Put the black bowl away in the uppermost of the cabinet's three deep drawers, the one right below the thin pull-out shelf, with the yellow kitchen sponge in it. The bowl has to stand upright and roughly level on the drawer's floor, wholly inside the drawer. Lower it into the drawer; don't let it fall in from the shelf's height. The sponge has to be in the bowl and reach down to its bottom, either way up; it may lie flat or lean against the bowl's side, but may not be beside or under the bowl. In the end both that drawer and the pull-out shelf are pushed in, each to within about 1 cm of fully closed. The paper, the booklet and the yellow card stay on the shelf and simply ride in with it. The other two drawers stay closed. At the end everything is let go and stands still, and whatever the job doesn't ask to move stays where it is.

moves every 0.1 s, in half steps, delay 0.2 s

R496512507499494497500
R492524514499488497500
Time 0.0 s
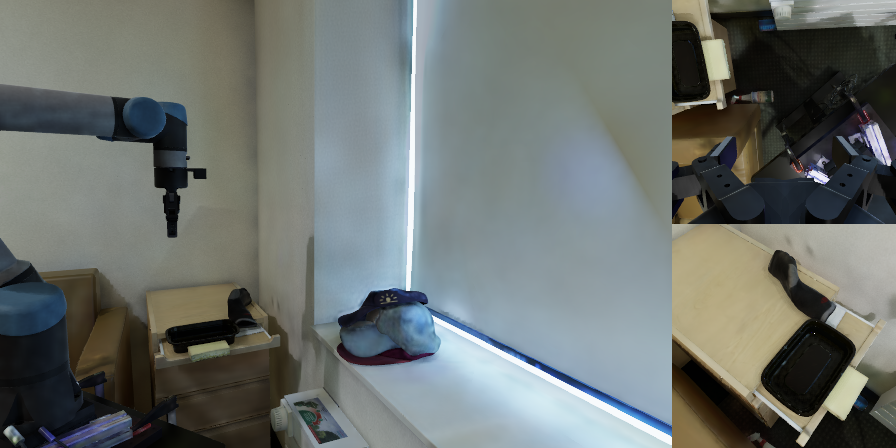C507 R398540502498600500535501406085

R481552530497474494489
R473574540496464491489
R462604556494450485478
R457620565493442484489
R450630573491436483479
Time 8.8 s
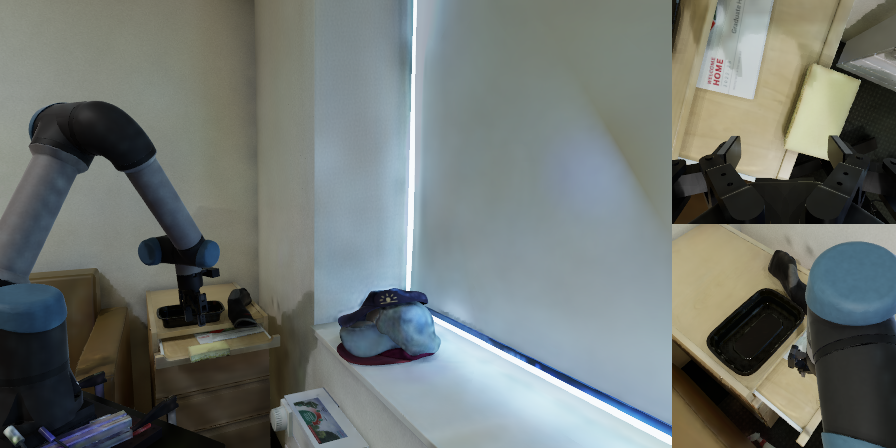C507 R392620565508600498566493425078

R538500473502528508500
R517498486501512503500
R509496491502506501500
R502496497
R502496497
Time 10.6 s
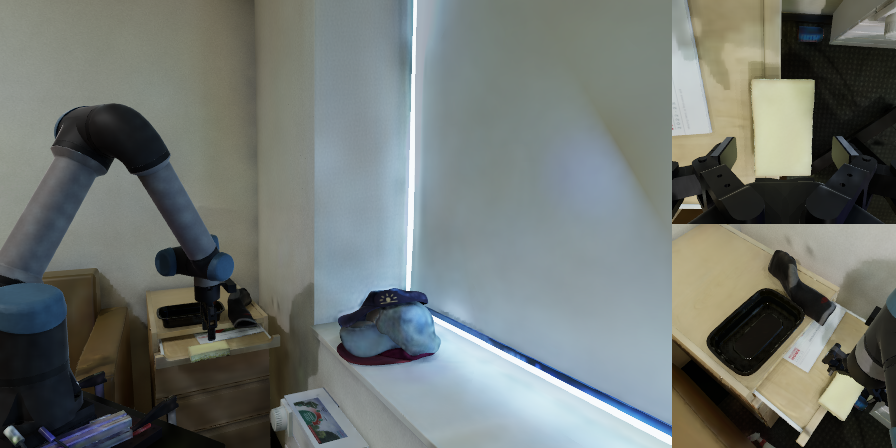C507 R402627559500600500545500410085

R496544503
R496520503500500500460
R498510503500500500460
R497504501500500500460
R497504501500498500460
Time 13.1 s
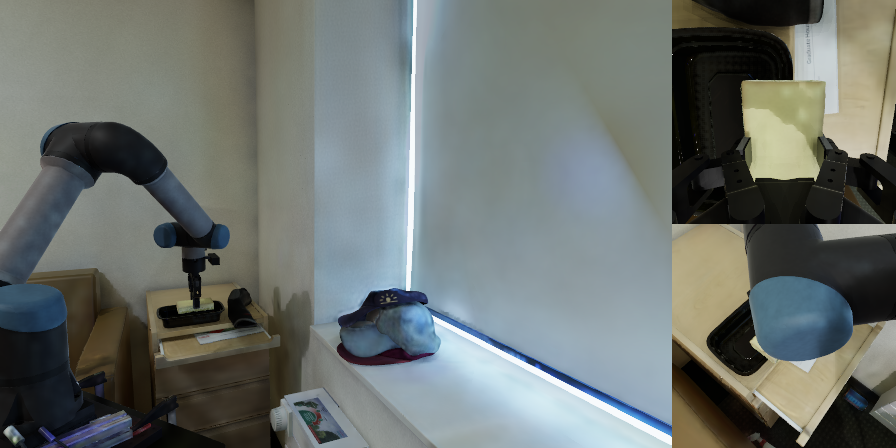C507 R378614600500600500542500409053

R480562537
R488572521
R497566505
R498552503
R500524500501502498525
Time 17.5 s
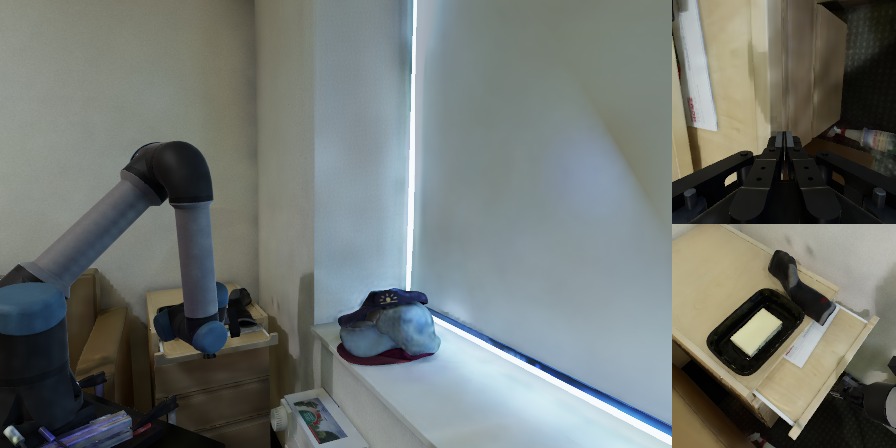C507 R398643564475580554534560427001

R440510583539498520499
R445510574538498519499
R461506549525498512499
R473506533514500508499
R488504514
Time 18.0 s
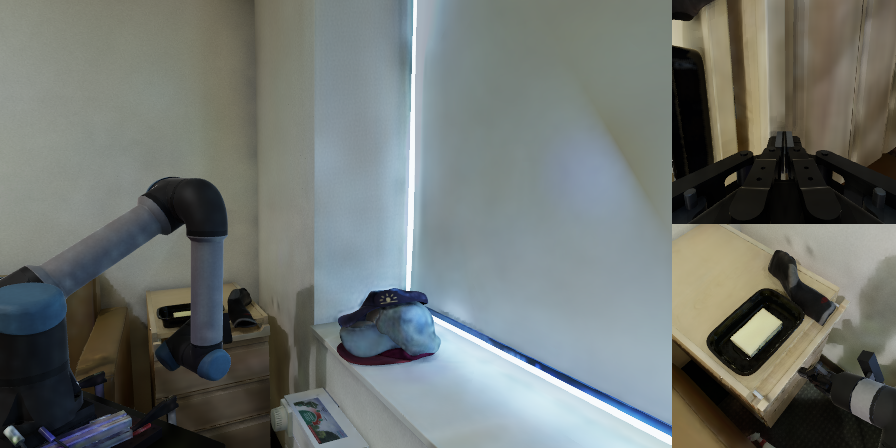C507 R386644582465558574525581448001

R493504508
R495502502
R495502502
R495502502
R497502501
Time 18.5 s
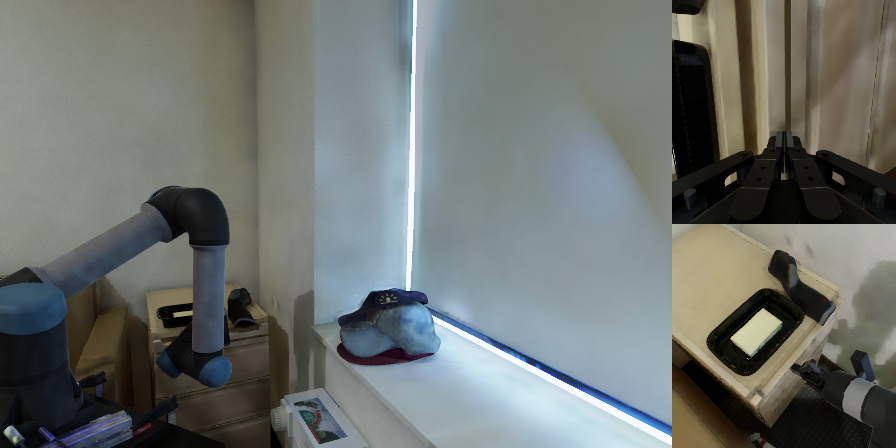C507 R384644585465555576523584451001

hold
R502502492
R506502481502500501499
R503504479509500505514
R499504481516500509509
R488508489529500514527
R483508493538500519514
R476512494549500523540
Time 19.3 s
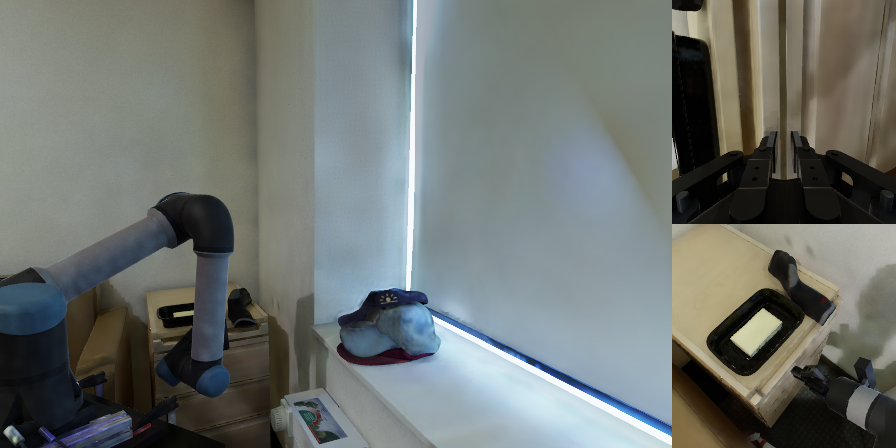C507 R383645582462548579521588457012

R474512493553500528527
R477512492551500524528
R482512495545500523515
R490508497538502519500
R492508498533502519500
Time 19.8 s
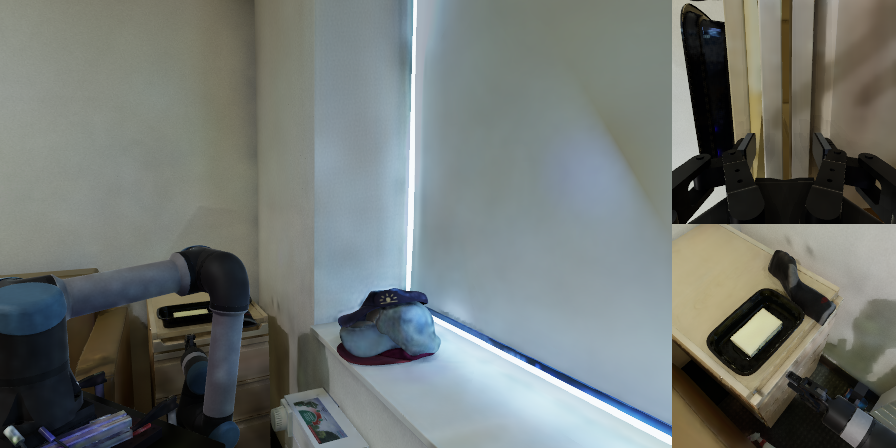C507 R378647581457508590504600493054

R494504499524500514500
R497504498518500508500
R498502499509500505500
hold
hold
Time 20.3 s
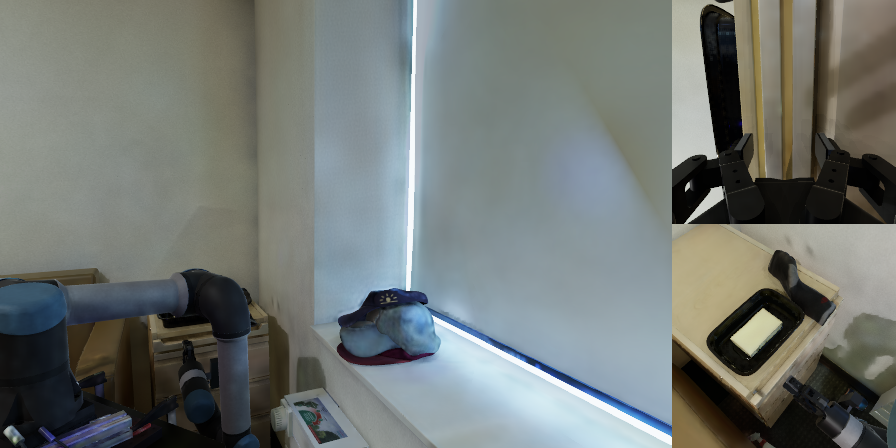C507 R376648581457485589493599514056

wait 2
R499500506
R495500513
R492498518
R491496520
R494494515
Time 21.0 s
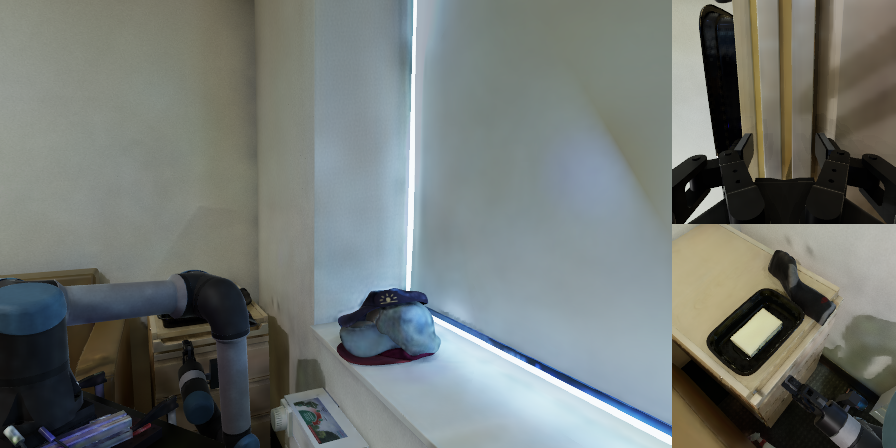C507 R375648582458483589492599515056

R497492510
R500492504
R501494503
R502496501
R502496501
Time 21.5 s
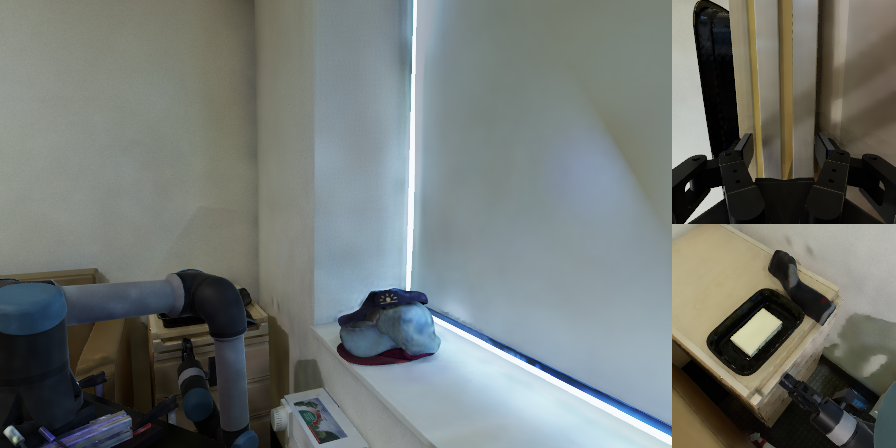C507 R374647584458483589492599515056

R502496501
hold
R506498490
R512498479
R520498461
R525498452
R524498454
R518498464
R511498481
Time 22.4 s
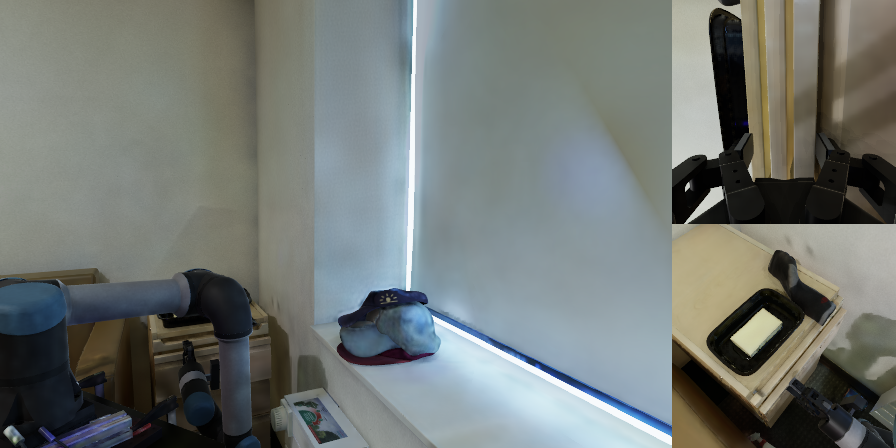C507 R377647579458483589492599515056

R505498491
hold
hold
R506504494
R510510490499500497500
R522510498490500494500
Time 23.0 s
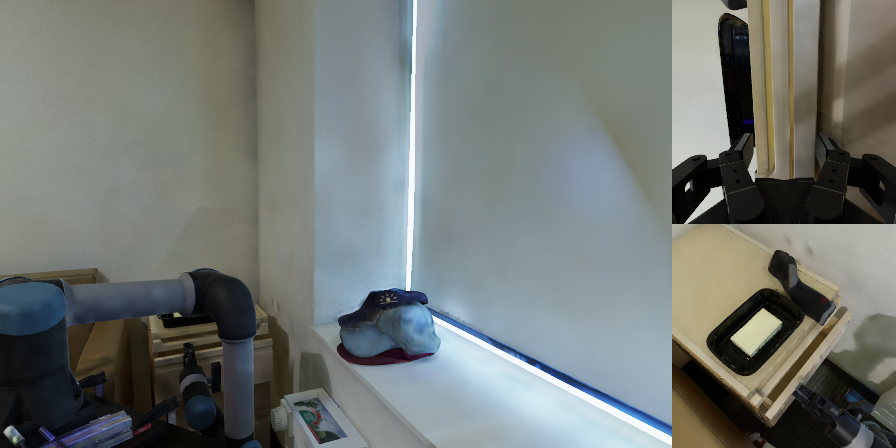C507 R379647574458483589492599515056

R529506509481500489500
R540502522468500484500
R543500526466502483500
R533502519471500486500
R529504521464500482500
